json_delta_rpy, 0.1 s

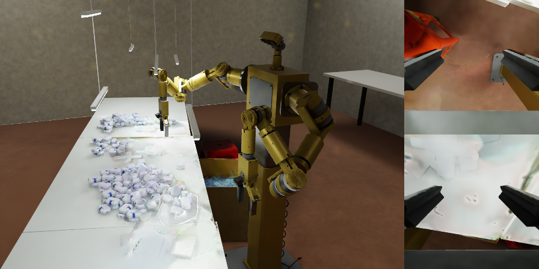R 427 -468 73, 0 -2 -100, 2 -100 2, 91. L 347 498 82, -1 1 -100, 2 -100 -1, 91. Camera 939 1613 851, -32 -88 -34, -94 34 0

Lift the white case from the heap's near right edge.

{"right": {"position": {"x": 0.0, "y": 0.0, "z": 0.1}}, "left": {"position": {"x": 3.7, "y": -5.9, "z": -0.4}, "rotation": {"roll": -0.5, "pitch": -0.5, "yaw": -0.4}}}
